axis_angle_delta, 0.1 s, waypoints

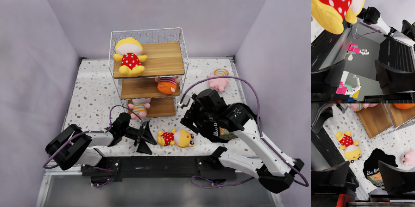R 165 -154 253, 39 48 -78, 88 -45 16, 88. L 62 29 139, -31 -93 -19, 27 -28 92, 88. Camera -150 6 980, 47 0 -88, -1 -100 -1

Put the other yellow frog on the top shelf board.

right position: 0.0 0.1 -0.1; rotation: 0.44 -0.12 0.89 0.2; gripper: 8.9
left position: -0.1 -1.2 0.3; rotation: -0.16 -0.98 -0.09 10.4; gripper: 8.9
